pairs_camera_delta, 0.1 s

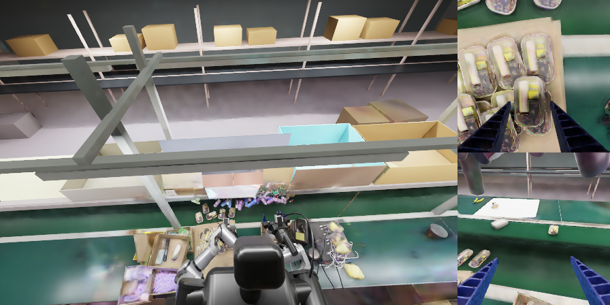R 279 396 1146, -19 -49 85, 98 -18 11, 103. L -7 588 1227, 3 42 91, 100 -4 -1, 60. Camera 1337, -3 -70 -71

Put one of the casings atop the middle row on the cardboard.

L: position x=-2 y=+6 z=+4 rotation rx=+0.0 ry=+0.3 rz=+0.4 grip=-1
